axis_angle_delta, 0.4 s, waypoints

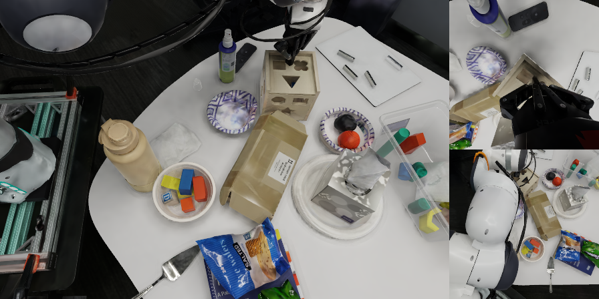R 699 236 144, 0 -1 -100, 85 53 0, 0. Camera 479 -322 739, 3 45 -89, 100 -7 0

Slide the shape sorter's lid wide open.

position: -1.7 -2.4 -1.0; rotation: 0.73 0.27 -0.62 0.5
